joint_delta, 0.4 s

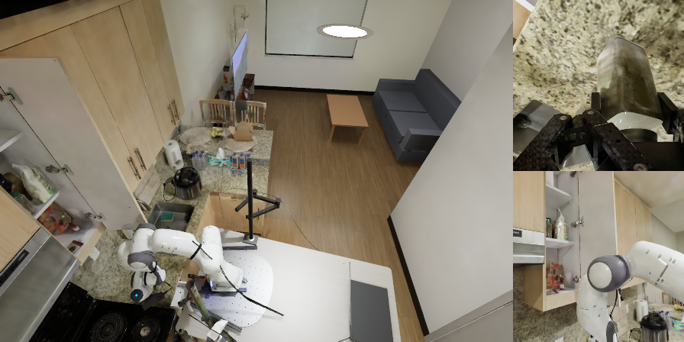R joints 20 57 -2 -116 -89 152 150, 463 84 126, 26 -46 -85, 69 70 -16, 55. Camera -386 570 1858, 17 -70 -69, -97 -23 0

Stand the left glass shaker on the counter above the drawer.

R484544493600501506506461
